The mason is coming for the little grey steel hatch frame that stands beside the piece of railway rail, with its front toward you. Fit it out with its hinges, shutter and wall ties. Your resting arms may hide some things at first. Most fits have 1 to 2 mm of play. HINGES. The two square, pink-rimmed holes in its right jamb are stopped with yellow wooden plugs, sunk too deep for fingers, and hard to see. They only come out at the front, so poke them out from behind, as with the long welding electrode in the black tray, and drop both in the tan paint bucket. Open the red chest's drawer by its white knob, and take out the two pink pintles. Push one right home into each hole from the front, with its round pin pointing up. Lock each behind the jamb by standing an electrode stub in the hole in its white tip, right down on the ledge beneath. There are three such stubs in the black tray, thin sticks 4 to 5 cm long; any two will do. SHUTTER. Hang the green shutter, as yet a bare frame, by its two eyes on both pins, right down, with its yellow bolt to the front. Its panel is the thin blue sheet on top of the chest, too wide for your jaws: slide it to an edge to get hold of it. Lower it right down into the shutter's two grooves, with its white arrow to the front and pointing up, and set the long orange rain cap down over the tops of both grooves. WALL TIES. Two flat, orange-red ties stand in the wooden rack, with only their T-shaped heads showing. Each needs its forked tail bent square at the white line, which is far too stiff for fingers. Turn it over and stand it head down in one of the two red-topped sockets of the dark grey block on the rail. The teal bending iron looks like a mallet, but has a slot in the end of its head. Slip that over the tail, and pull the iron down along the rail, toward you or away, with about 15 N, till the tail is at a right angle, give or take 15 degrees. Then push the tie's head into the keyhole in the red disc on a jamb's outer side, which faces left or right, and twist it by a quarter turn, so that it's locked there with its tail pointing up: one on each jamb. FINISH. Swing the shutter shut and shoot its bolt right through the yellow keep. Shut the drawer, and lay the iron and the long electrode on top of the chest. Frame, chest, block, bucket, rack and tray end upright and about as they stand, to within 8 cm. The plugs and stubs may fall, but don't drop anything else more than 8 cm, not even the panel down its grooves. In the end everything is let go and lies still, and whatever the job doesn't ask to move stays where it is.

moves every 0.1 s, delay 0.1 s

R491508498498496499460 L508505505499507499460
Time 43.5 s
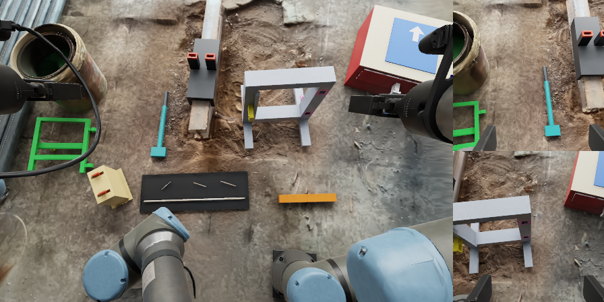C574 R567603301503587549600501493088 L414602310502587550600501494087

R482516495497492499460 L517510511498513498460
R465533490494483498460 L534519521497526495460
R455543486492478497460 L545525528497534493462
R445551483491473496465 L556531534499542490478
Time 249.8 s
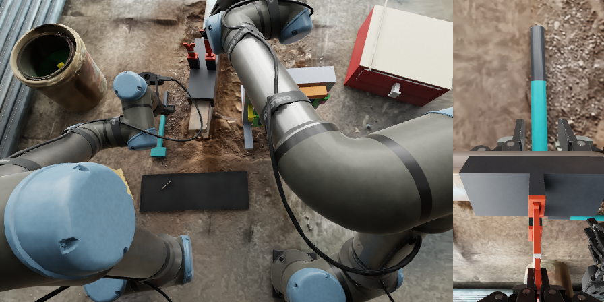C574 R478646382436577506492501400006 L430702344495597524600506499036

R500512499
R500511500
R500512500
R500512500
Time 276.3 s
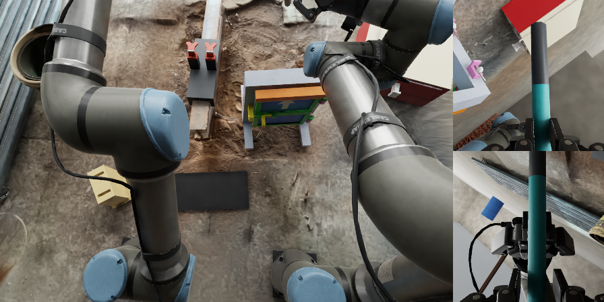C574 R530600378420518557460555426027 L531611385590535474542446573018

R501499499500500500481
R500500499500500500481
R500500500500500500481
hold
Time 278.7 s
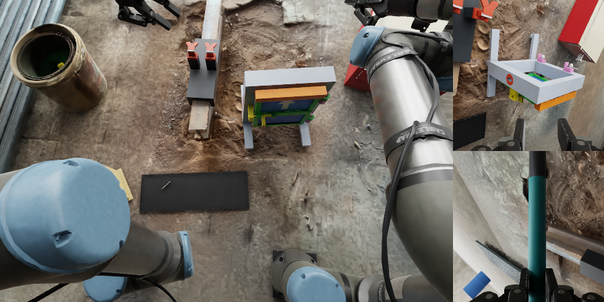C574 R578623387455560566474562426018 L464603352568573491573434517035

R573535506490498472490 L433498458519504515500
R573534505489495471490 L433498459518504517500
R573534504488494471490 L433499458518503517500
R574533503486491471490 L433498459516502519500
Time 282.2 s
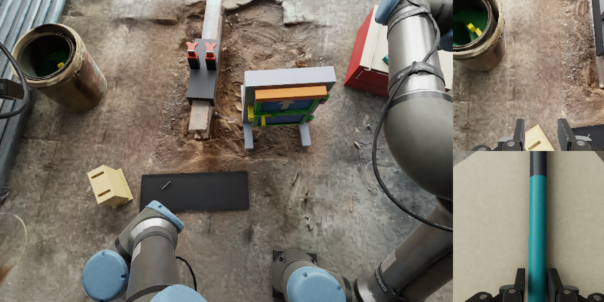C574 R651673388523596515555500417030 L393600307502594534600500494035

R494466501500499500500
R488464500499498499500
R467468500497495500500
R451473500495492500500
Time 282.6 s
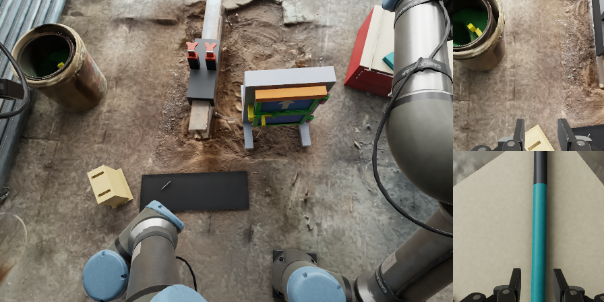C574 R648662388522597514557499418034 L393600307502594534600500494035

R433482500493490502500
R427487499492489504500
R422491499492489505500
R422492498492489506500
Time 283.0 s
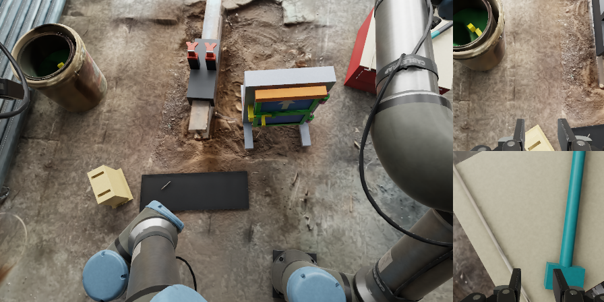C574 R625656387518598508566494425034 L393600307502594534600500494035

R422493497493489505500
R422493497493489505500
R422493498494488505500
R422494498493489505500
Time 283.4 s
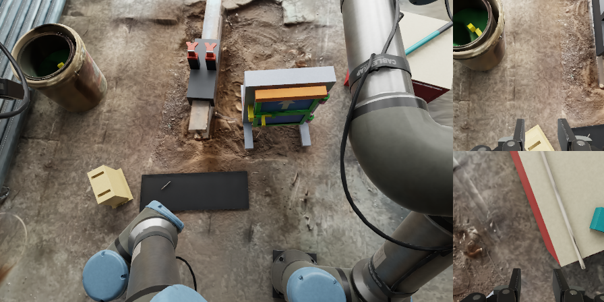C574 R596653386511599500576492436034 L393600307502594534600500494035

R422492498495489505500
R422492497495489505500
R423493496495489505500
R423493496495489505500
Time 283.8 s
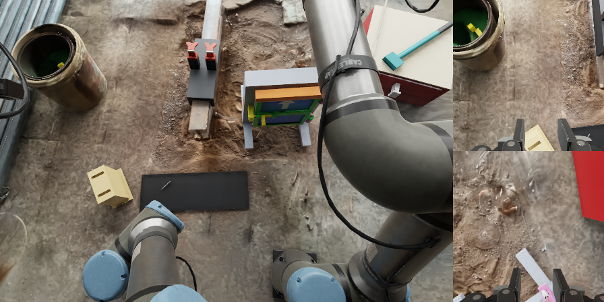C574 R568651385505600494585493448034 L393600307502594534600500494035

R422494497496489505500
R422495497496489505500
R422496497496489504500
R422496496496489504500
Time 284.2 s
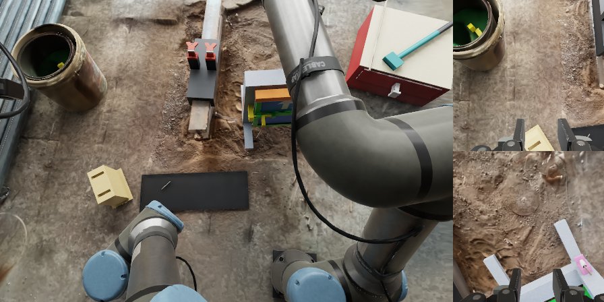C574 R540649383500599489592496460034 L393600307502594534600500494035

R422497495497489504500
R422497495498489504500
R422500494498489504500
R423503494498488503500
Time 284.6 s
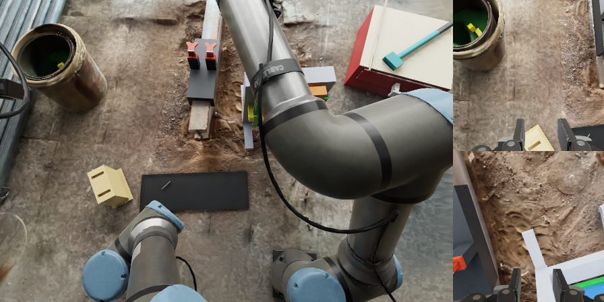C574 R511647381497599485596499473034 L393600307502594534600500494035

R427509493499488502500
R431513492501488500500
R448513493501491499500
R463512495501493498500
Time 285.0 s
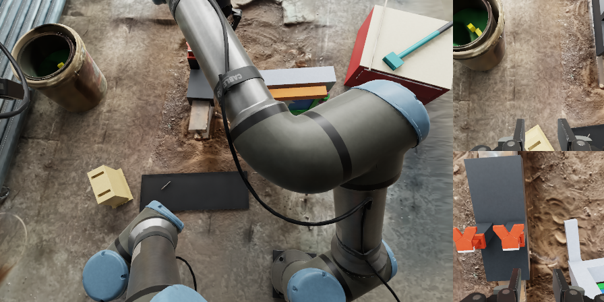C574 R485650378497599484599501487034 L393600307502594534600500494035

R484508498501497499500
R493504500
hold
hold
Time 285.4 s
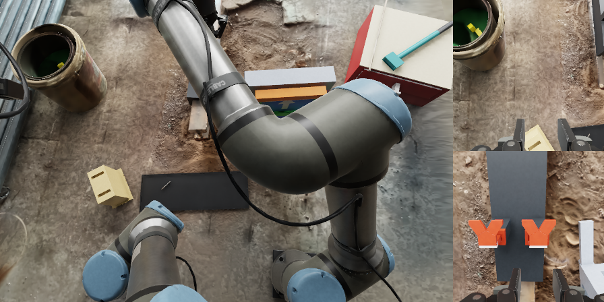C574 R479652377499599485600500491034 L393600307502594534600500494035

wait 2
R502508505499500501500
R503517510
R503527512498500502500
R502530510498500501500
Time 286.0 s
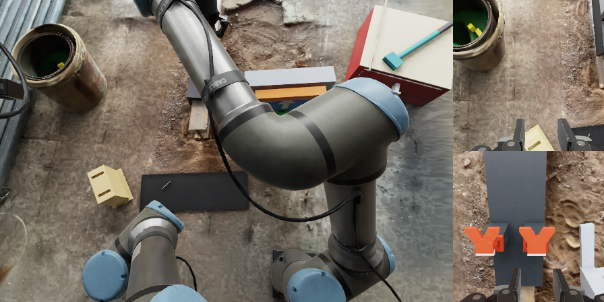C574 R480656379498599484600501491034 L393600307502594534600500494035

R501528505
R500525500
R499516497
R499510497
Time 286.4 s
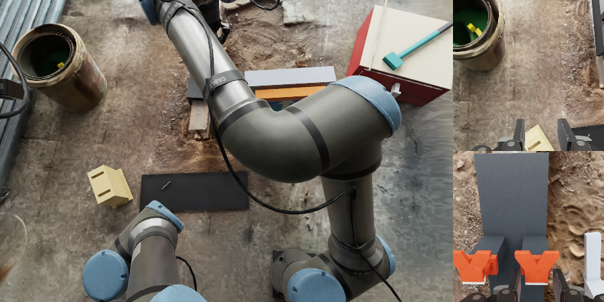C574 R480665381497598483600501491034 L393600307502594534600500494035

R499503499
R499502499
R499500500500500501466
R499499500500500500466
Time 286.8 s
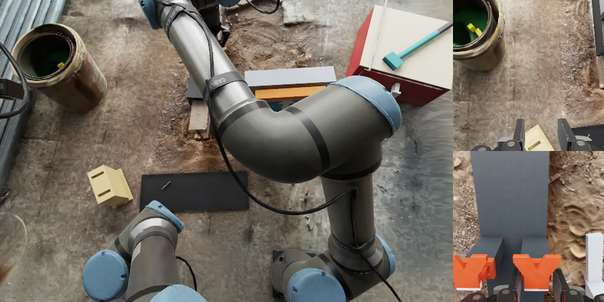C574 R480666381497598483600501491034 L393600307502594534600500494035

R499499499500500500467
R500499499500500500477
R500501500500500500477
R500500500499500500477
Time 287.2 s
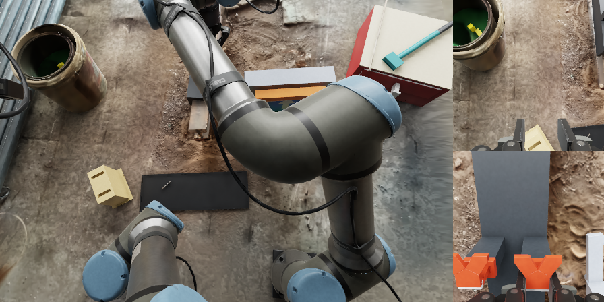C574 R480666381497598483600502491023 L393600307502594534600500494035

hold
hold
hold
hold
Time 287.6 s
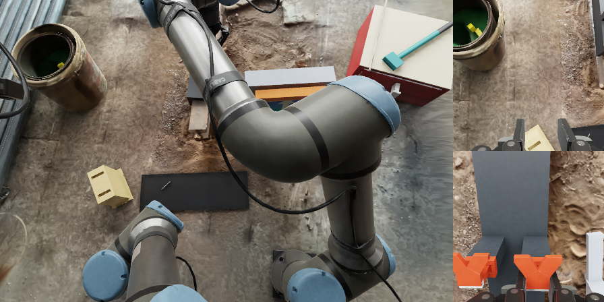C574 R480666381497598482600501491023 L393600307502594534600500494035

R500492500
R500482499
R500472500
R500468500
R500465500
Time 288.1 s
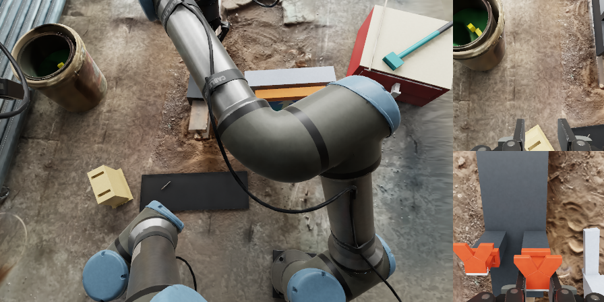C574 R480660381497598481600501491023 L393600307502594534600500494035

R500466499
R500471494500497500490
R499475490500494499490
R500485483498482497490
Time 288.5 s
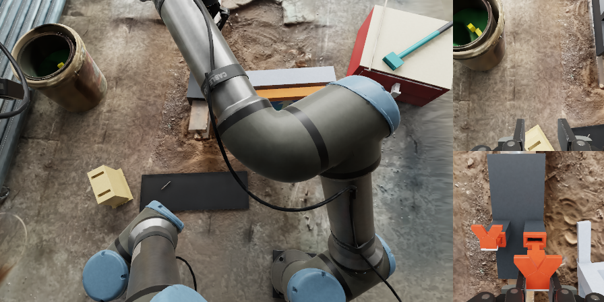C574 R480649379497598481600501493023 L393600307502594534600500494035

R501491481497472495490
R503503478494462494490
R504512477492458492490
R504517477489457491490
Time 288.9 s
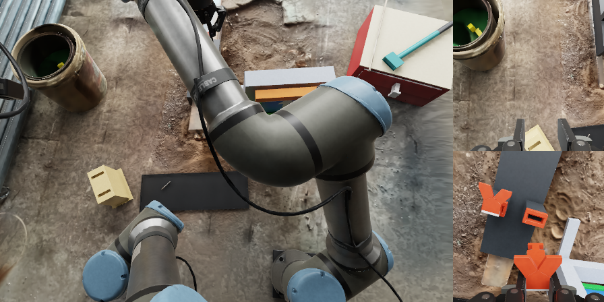C574 R481647372511597478596496529023 L393600307502594534600500494035

R505520478487457490490
R505521479484458491490
R505521478482458491490
R504520476479460490490
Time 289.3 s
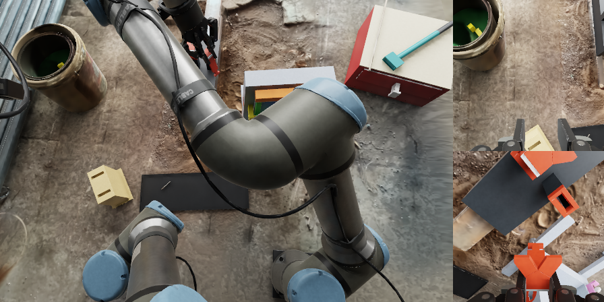C574 R483654364535590474566496575023 L393600307502594534600500494035

R503519475478461488490
R502518476476463488490
R502517476475463488490
R500515478474465488490
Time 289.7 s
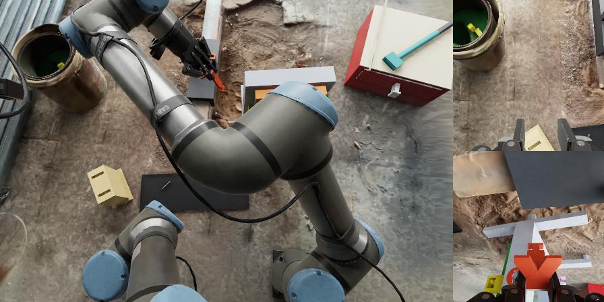C574 R484661355560575474523514596023 L393600307502594534600500494035

R499514479473464487490
R497512482472466487490
R497511483471466487490
R494507484470468487490
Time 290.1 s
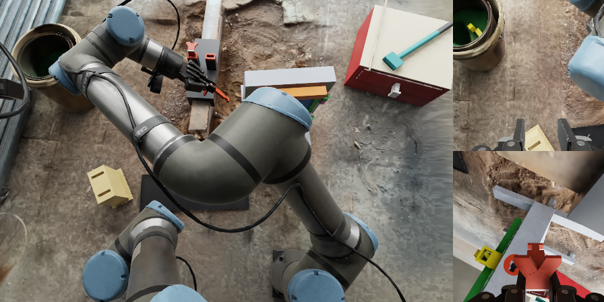C574 R484666348581556483486547587023 L393600307502594534600500494035

R493505485470468486490
R491502486469470485490
R491502487468471484490
R492499489466474483490
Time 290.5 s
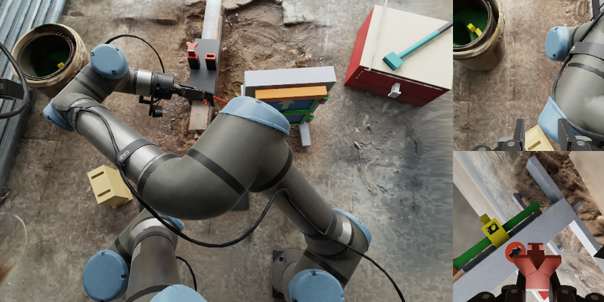C574 R482668343593536500469579553023 L393600307502594534600500494035

R495499490466476481490
R503499493470481482490
R509500495475484483490
R517501499485492489490
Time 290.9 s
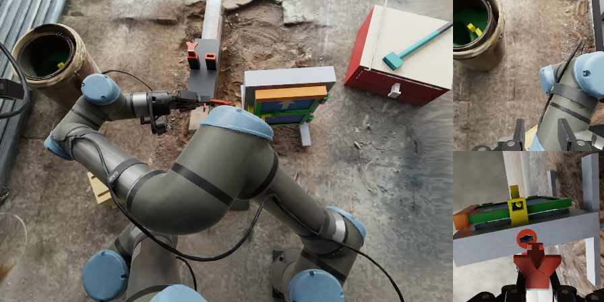C574 R481668339597517516481598509023 L393600307502594534600500494035

R520500500494496493490
R515499501
R507498500
R500498501
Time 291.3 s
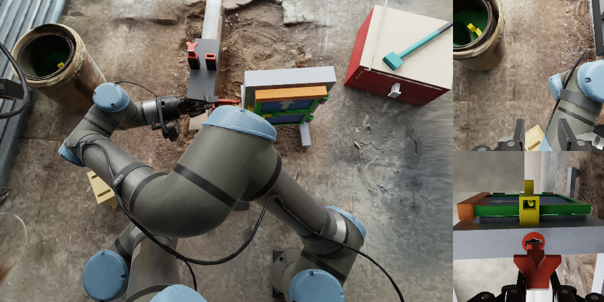C574 R487669339597510520490599499023 L393600307502594534600500494035

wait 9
R503501500500499498490
R506503501499497497490
R509504500499497496490
R510504500500498496490
R509503500500500496490
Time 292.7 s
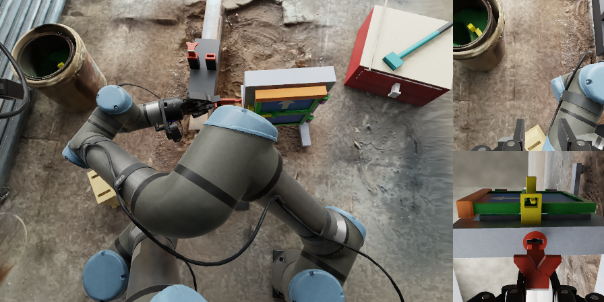C574 R489669339597507523493600499023 L393600307502594534600500494035

R510503500500500496490
R510504500499500496490
R511503500500500496490
R509503500500500496490
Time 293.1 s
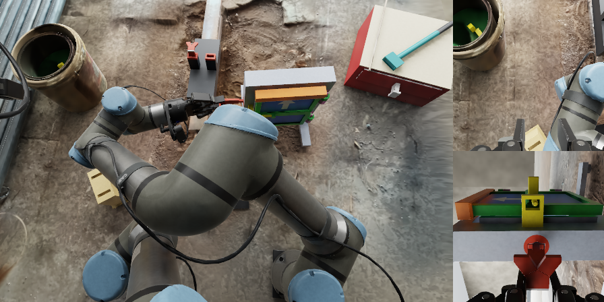C574 R492669340597503523497600499023 L393600307502594534600500494035

R508504499500500497490
R506503499
R506503500
R503502500
